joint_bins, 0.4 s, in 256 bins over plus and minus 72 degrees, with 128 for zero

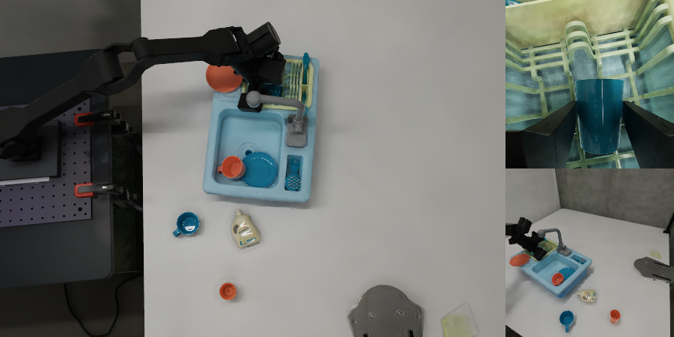R joints 17 161 133 -36 16 34, 599 138 79, 48 -14 -87, -34 -94 -4, 36. Camera 519 -348 1207, 1 24 -97, 100 -8 -1

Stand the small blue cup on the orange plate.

128 128 128 128 128 128 87
